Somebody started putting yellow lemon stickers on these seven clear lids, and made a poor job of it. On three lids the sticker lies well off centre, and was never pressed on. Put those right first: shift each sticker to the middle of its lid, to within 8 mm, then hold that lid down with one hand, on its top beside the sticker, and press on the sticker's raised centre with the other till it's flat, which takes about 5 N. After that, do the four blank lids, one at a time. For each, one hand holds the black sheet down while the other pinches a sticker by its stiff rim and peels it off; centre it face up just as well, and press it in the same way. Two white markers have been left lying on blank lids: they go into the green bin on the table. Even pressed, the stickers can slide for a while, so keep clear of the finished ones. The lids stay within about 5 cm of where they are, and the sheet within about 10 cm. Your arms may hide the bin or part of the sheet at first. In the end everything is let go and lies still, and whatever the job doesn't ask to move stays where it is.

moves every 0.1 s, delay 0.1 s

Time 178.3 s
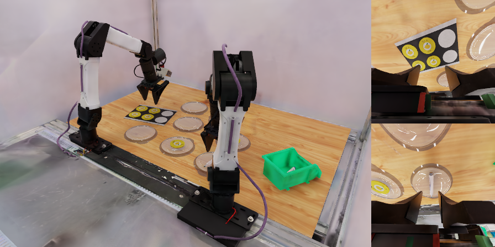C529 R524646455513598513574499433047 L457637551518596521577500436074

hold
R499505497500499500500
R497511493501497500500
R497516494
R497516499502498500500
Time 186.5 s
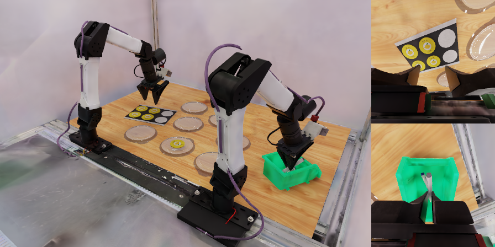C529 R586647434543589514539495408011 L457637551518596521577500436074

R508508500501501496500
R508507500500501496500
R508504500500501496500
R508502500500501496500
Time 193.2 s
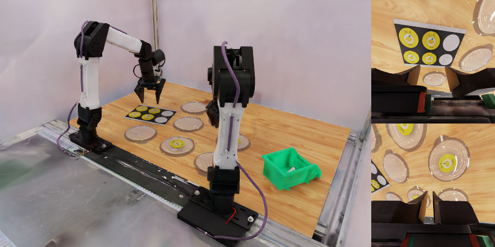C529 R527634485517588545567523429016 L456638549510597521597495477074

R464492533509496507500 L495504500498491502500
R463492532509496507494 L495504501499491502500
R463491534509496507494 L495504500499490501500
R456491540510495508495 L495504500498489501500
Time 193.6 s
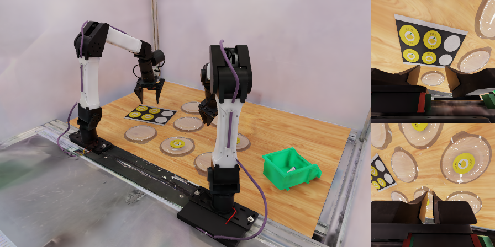C529 R519635492512587548569528433013 L456638548508597521599495484074

R463491532509496507500 L495504500498491502500
R462491531508496508500 L494504500498491502500
R462490532509496508500 L494504499498491502500
R455490539509494508500 L494504500498490502500
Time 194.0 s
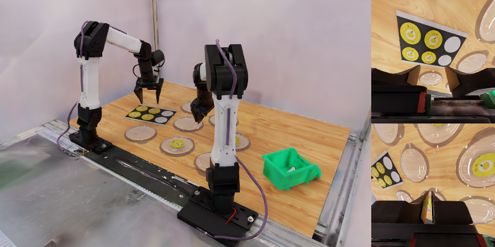C529 R511637500507585552571533437010 L456638548507598521599494491074

R460491531508495507500 L494504500498491502500
R460491530508495508500 L494504500498491502500
R460490531508495508500 L494505500498490502500
R455490537509494509500 L494505500498489502500
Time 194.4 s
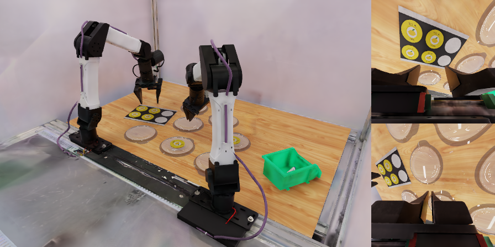C529 R502638508502583556573537442010 L456638548506598520600494497074

R460490530508495508500 L494505500499491502500
R459491528508494508500 L494506499498491503500
R458490529508495508500 L494507499498491503500
R452489537509494509500 L493508498498490503500
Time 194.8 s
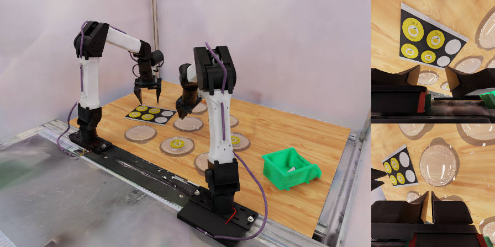C529 R494640515497581559574541447010 L455638548505598520600494504074

R459489529508495508500 L493507499498491503500
R458492527507494508500 L493511498498491503500
R458491527507494509500 L492514498497490503500
R452490535508493509500 L492517497497489503500
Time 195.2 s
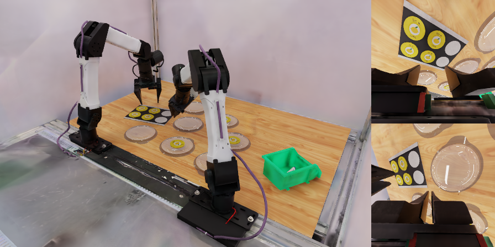C529 R485642523492578562575546452010 L455638548504598520599494510074

R458491527507494509500 L493515499497491503500
R461496522506494508495 L494518500498493502500
R465498518506495508495 L495520501499494502500
R466497521507495507495 L495521501499495502500
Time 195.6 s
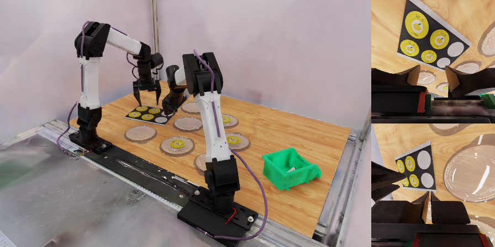C529 R477645530486576564575550457004 L454641547502598518598495517074

R467497519506495507500 L496520502500495502500
R469495516506496507500 L497517503500495502500
R472490514506496507500 L497515503501496501500
R475489512506497507500 L497514503500496502500
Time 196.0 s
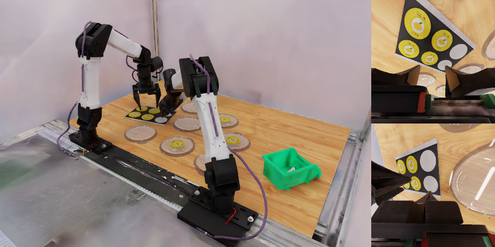C529 R472649534483574565575552460000 L454644547501599517598495519074

R477489511505497506500 L497513502500497502500
R478491510505497506500 L497512503500497502500
R477492509504497506500 L496512502500497502500
R478493509504497506500 L496513501500497502500
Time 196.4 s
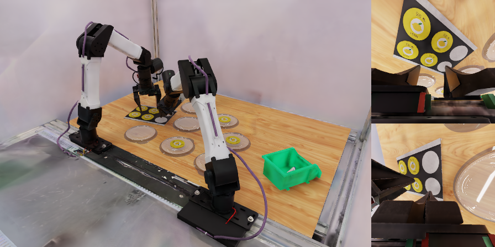C529 R470650536483573566575553461000 L454646547502599517598495521074

R478492508504497506500 L495512501500497502500
R480489507504497505500 L495511501500498502500
R481486506504497505500 L496509502500498502500
R481484506504497505500 L496508502500498502500
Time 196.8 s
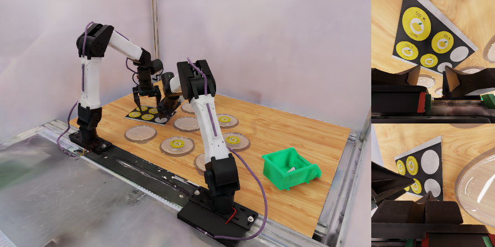C529 R470653537482573566575554461000 L454647547502599517598495521074

R482484505504497505500 L496508502500498502500
R482486504504497505500 L495508501500498502500
R484488503503498505500 L495507501499498502500
R489492502502499504500 L496505500
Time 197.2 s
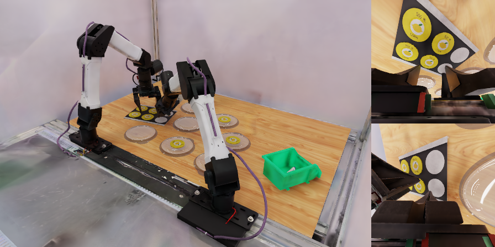C529 R467650538479571567575556464000 L454648547501599517597495522074

R495494502 L499502501
R501498502
R503500501
R503500501
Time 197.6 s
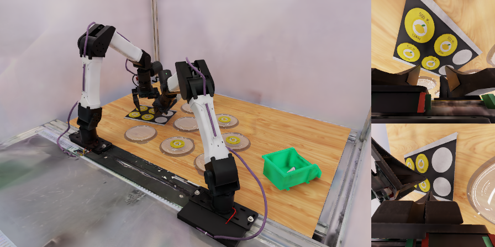C529 R464649538476569568573559465000 L453650547499599517597497523074

R503500500
R503500500
R502501500
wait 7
R500505497499500499500 L499503498499500501500
R499509496 L498507497498501502500
R500513495498499498500 L497511495497500503500
R501518495497500498500 L496515495496500504500
R502522494496500498500 L495515495496500504500
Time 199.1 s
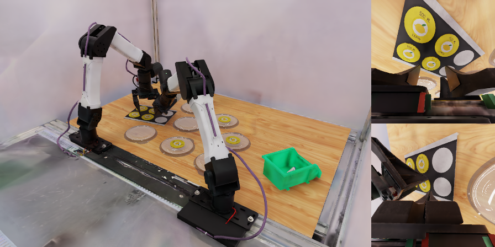C529 R464649538476569568573559465000 L453651547498599515597498523074

R502526494495500498500 L495515495496500504500
R504528491494500497500 L495512495497500503500
R505527489493500496500 L495509496498500503500
R506524488493500496500 L495506497
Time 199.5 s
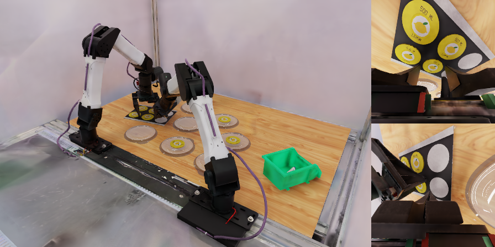C529 R464653537477571566574557464000 L452655546495599511597502523074

R506523486493500496500 L495506497
R507523486493500496500 L495507496
R507524486493500496500 L495507496498500503500
R508526485492500495500 L494508496498500503500
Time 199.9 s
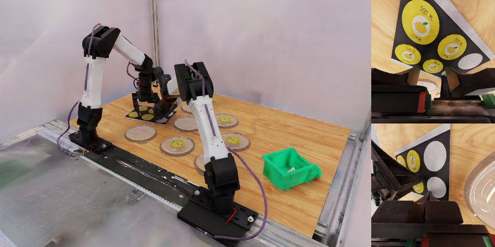C529 R464655537477573565574556463000 L452655546495599511597502523074

R508528483491500495500 L494508496498500503500
R509531482491500494500 L494509495498500503500
R509531482491500494500 L494509495498500503500
R509530482491500494500 L494509495498500503500
R509530482491500495500 L494509495498500503500
R509530482491500495500 L494509495498500503500
R509530482491500494500 L494509495498500503494
R509530482491500494500 L494509496498500503494
R509529482491500495500 L494509495498500503487
R509529482491500495500 L492508495498500504487
R509529482491500495500 L491508495498500505487
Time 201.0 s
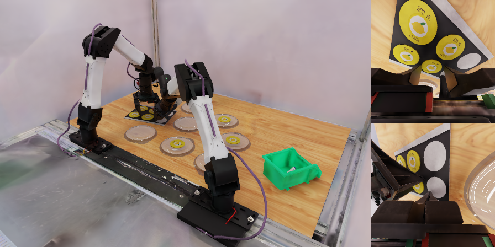C529 R464655537477573565574556463000 L453655546497599511597501523065

R509529482491500495500 L490508495498500505487
R509530482491500494500 L490508494498500505487
R509529482491500495500 L491508494498500505487
R509530482491500495500 L491508494498500505487
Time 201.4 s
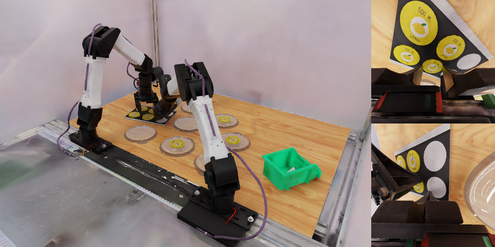C529 R464655537477573565574556463000 L452655546496599511597501523058

R509529482491500495500 L491508494498500505494
R509530482491500495500 L491508494498500505494
R509529482491500494500 L491508494498500505494
R509529482491500494500 L491508494498500505504
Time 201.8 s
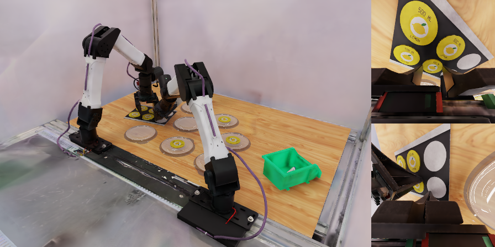C529 R464655537477572565574556463000 L452655546496599511597501523058

R509529482491500494500 L491508494498500505500
R509530482491500494500 L491508494498500505500
R509529482491500494500 L491508494498500505500
R509529482491500495500 L491508494498500505500
R509529482491500494500 L491508494498500505500
R509529482491500494500 L492508494498500505500
R509530482491500494500 L494501496500500503500
R509530482491500494500 L497495499502500501500
R509529482491500495500 L501488502503500499500
R509529482491500495500 L505481505505500497500
R509530482491500494500 L508476507506500495500
R509529482491500494500 L511470510507500494500
R509529482491500494500 L511472509507501494500
R509529482491500494500 L509477508506501495500
R509530482491500494500 L505484503503501496500
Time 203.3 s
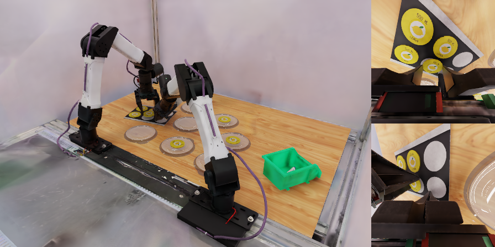C529 R464655537477572565574556463000 L454651548499599515597497523058

R509529482491500494500 L504487501502501497500
R509530482491500494500 L504487501502501497500
R509529482491500494500 L504487501502501497500
R509530482491500494500 L504488501502501498500
R509529482491500494500 L504491501
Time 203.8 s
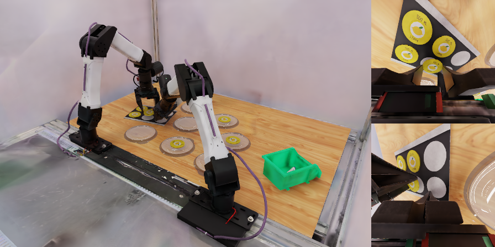C529 R464655537477572565574556463000 L454650548500599516597496523058

R509530482491500494500 L503495500
R509530482490500494500 L502500498
R509529482491500494500 L501501497
R509529482491500494500 L501501498
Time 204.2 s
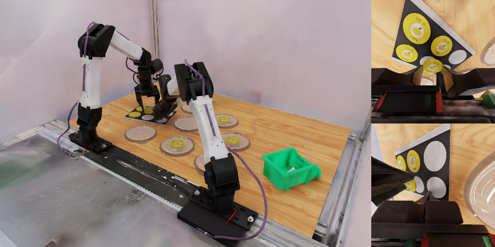C529 R464655537477572565574556463000 L455648549501598517597494523058

R509529482491500494500 L501501499
R509529482491500494500
R509530482490500494500
R509530482491500494500
R506517489494500496500 L500500500
R503505495498500498500
R499492502502500501500 L500498500
R496479508506500503500 L500496501
R494470512509500504500 L499493502
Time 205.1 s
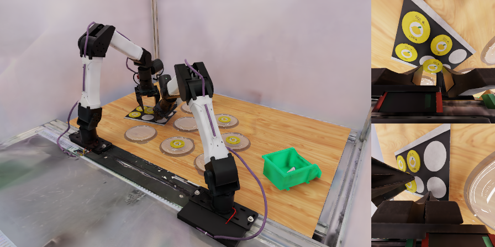C529 R464655537477572565574556463000 L455648549502599517597495523058

R492460516512500506500 L499491502
R492461515511500506500 L499490502
R493463513510500505500 L498490502
R494466511508500504500 L498489503
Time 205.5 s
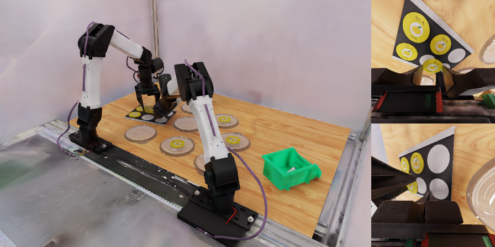C529 R464654538477570567573558465000 L455646549501599517597495523058

R495467510508500504500 L497488503
R495467509508500504500 L497489503
R495467509508500504500 L496489503
R495469509507500504500 L496491503
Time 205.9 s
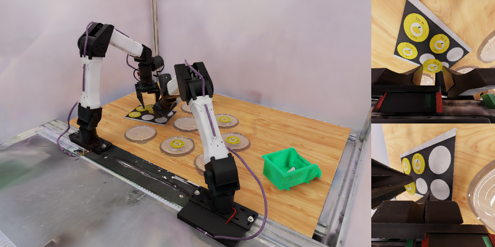C529 R464653539476569568573559466000 L455643549502599517597495523058

R496472507506500503500 L496493503
R500477501504501502500 L500492497501501499500
R505483494501501502500 L504490493501503499500
R514489481498503502500 L512489482501507500500
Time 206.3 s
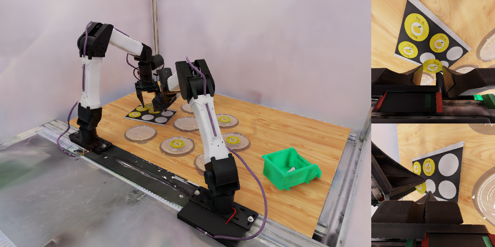C529 R463644541475563573571564469000 L455642549502599517597495522058

R523497468496505502500 L520491471501511500500
R526504464494505502500 L522493468501512501500
R528507464495506503500 L521496467501511501500
R532509467495507503500 L518499468501510502500
